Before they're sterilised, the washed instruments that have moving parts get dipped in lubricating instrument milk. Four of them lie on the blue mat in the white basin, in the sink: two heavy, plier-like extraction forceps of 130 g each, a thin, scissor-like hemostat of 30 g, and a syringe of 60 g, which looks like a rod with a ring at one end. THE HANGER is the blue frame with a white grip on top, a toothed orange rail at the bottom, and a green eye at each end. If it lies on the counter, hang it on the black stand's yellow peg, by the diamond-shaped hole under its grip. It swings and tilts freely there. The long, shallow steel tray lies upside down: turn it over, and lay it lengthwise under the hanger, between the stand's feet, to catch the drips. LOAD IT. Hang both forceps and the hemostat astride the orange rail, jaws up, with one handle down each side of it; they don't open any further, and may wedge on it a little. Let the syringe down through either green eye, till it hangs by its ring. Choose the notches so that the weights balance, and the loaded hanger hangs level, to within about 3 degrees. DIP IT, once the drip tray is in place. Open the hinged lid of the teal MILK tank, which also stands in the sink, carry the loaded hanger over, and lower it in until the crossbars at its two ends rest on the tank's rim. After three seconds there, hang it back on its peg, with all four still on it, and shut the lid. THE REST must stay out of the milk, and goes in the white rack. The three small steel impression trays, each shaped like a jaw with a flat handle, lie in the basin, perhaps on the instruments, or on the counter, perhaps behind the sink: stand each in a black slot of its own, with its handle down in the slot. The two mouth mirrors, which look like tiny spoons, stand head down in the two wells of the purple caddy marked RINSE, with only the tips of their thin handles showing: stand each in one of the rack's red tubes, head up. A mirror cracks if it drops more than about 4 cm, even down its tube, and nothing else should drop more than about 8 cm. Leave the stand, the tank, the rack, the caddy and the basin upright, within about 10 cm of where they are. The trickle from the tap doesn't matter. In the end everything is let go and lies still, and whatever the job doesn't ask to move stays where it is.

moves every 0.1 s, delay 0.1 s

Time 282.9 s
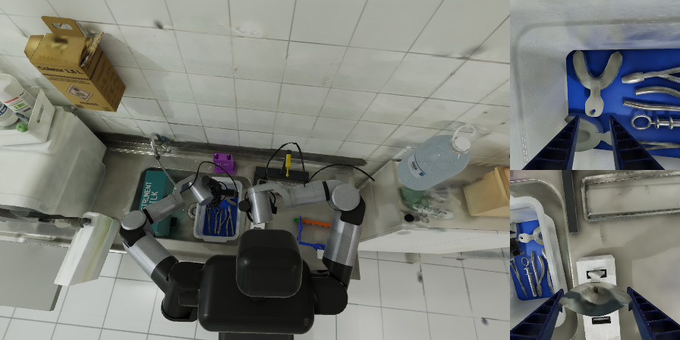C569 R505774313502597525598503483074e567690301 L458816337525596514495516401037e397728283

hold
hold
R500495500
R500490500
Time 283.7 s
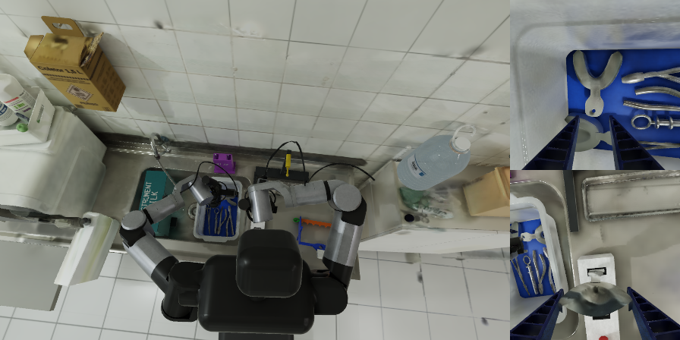C569 R505771313502597524598503483074e567689300 L458816337525596514495516401037e397728283

R500501498
R500502497
R500504495
R500504496
R499505497
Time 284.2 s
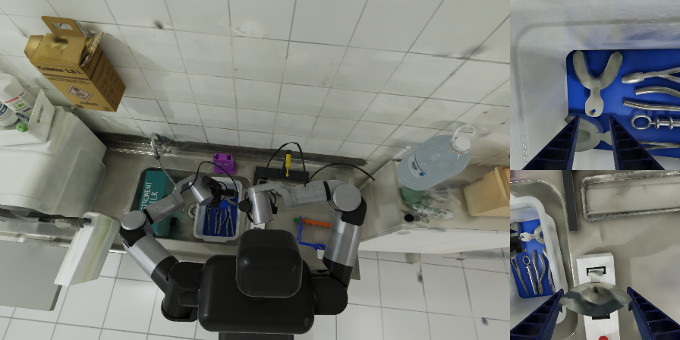C569 R505772312502597525598503482074e567689300 L458816337525596514495516401037e397728283

R499506498
R500507498
R500506498
R500506498
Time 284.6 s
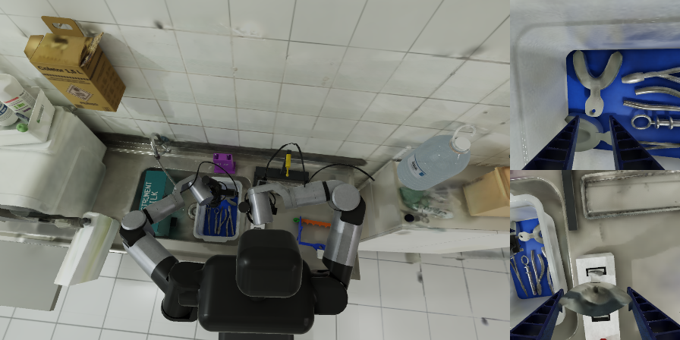C569 R505774312502597525598503482074e567690301 L458816337525596514495516401037e397728283

R499507498
R499508498
R500506498
R500506498
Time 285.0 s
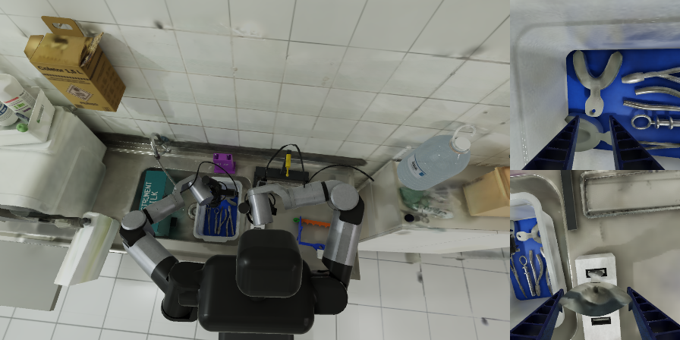C569 R505776312502597525598503483074e567691301 L458816337525596514495516401037e397728283

R500507499
R500508498
R499506498
R499506498
